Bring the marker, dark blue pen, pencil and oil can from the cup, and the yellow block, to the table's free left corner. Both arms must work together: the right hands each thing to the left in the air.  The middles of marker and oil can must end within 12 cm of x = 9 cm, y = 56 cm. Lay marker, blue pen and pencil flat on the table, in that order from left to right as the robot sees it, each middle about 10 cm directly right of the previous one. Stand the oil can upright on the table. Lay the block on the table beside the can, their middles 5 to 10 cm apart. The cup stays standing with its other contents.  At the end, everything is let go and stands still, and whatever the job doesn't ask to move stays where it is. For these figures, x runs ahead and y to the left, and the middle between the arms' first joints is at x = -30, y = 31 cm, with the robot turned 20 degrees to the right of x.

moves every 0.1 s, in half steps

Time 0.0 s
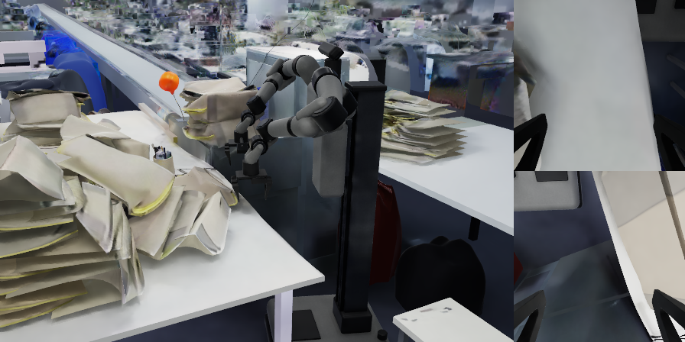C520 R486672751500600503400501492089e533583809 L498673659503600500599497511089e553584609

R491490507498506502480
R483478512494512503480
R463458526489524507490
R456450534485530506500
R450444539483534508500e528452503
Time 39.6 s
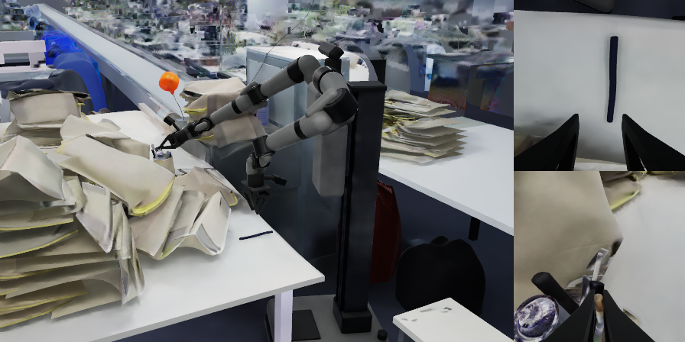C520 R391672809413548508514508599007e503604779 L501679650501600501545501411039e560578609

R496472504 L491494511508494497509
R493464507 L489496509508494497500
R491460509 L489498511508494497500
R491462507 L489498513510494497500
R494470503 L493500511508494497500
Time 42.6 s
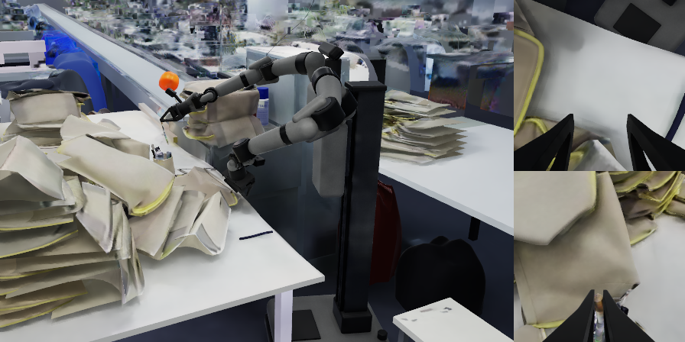C520 R395638800410544496500509600007e517581795 L489670666511590542569524432044e552584610

R516492482499492506493 L489500509509492495500
R516494480499492506493 L491500511511492495500
R516494478499492506493 L489500513511492495500
R516494478497492506493 L489500513511492495500
R516492480497492506493 L488498515509494495500
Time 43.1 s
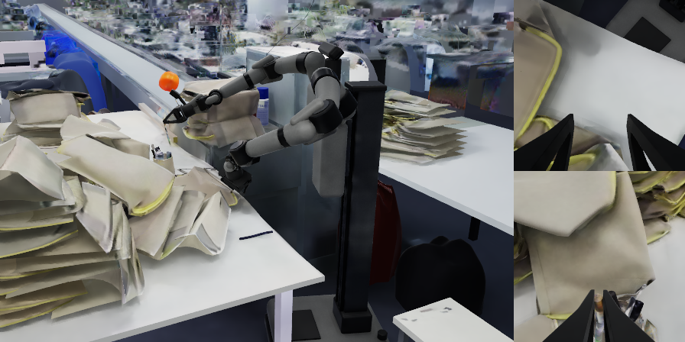C520 R399638795410542490493510599007e520580798 L486669669512586550574526438044e550586610

R516492480499490506493 L491500513509494495500
R516494478499490506493 L491498513511492495500
R516494478499490506493 L491500513511492495500
R517494476499490506493 L489500513511492495500
R516494478499492506493 L488498515509492495500
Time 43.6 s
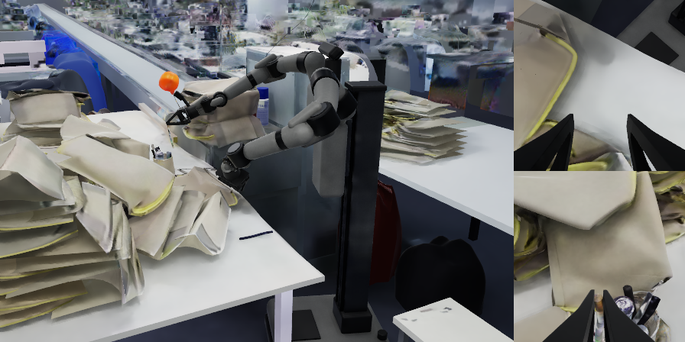C520 R404639789409539482486511598007e523578800 L484667672512581558579528445044e549588610

R516492478499492506493 L489498513509492495500
R516494478500490504493 L487498513511492495500
R518494478499490506493 L487500511511492495500
R518492478499490506493 L489500513509492495500
R517496476500490504493 L491500513509492495500
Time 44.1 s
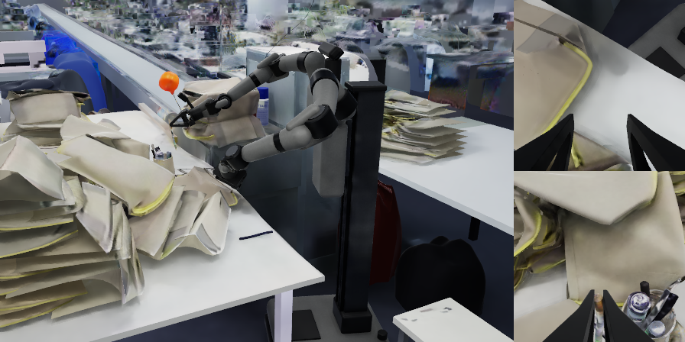C520 R408639783410537475478511597007e526577802 L481665676512575565582530451044e547590610

R516494478499490506493 L489500513511492495500
R517492476499490506493 L487502511511490495500
R519496476499490506493 L487500513509492495500
R517494476497490506493 L486498515511492495500
R516496478497492506493 L487498513508490497500
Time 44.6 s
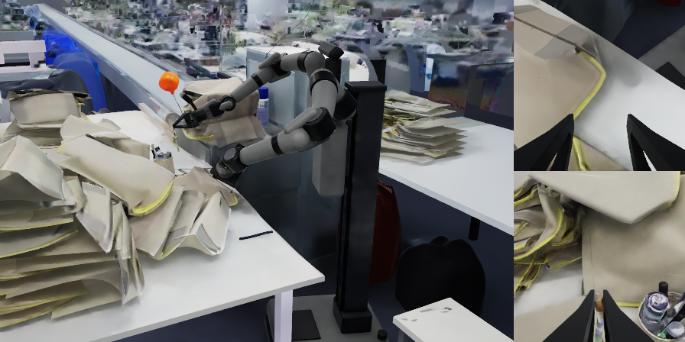C520 R412639777411533468470511595007e528577803 L479663679510569572586530459044e546592611

R518498478500492504493 L489500513509490495500
R521498476500490504493 L488498515511490495500
R521496476499490506493 L488500517511492495500
R519494476499490506493 L485500510511490495500
R517496476499490506493 L485500510511490495500
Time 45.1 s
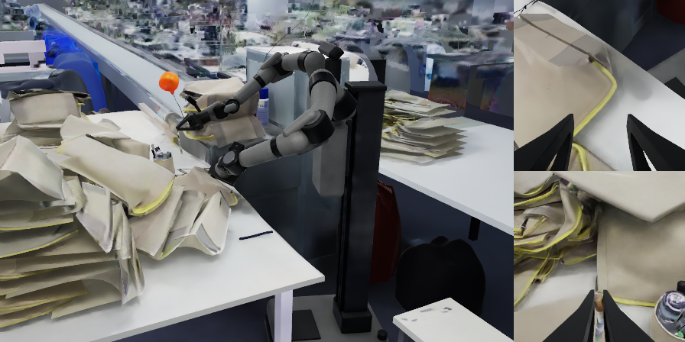C520 R417640771413531461463511592007e530577804 L477662683509562578589530466044e545594611

R517496476499490506493 L485500512509490495500
R519496476497490506493 L485500512509492495500
R521500476498490504493 L484498514511492495500
R521498476500490504493 L487498513511490495500
R519498476500490504493 L489500513511490495500
